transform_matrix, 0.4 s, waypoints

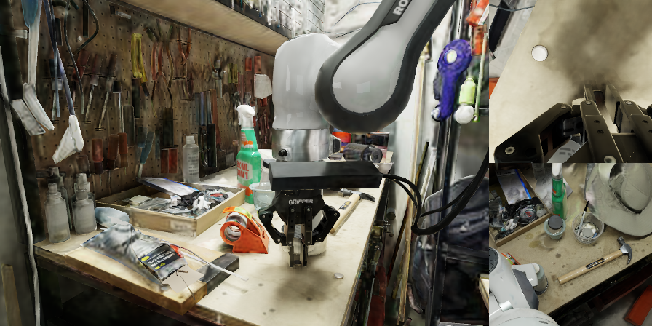R 460 38 13, 0 1 -100, 86 51 0, 18. Camera 313 492 264, 46 -87 -18, -88 -47 -2
matrix: -0.514 0.858 0.000 0.460 0.858 0.514 0.007 0.038 0.006 0.004 -1.000 0.013; gripper: 0.018

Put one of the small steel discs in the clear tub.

matrix: -0.512 0.859 -0.008 0.446 0.859 0.512 0.003 0.037 0.007 -0.006 -1.000 0.047; gripper: 0.000
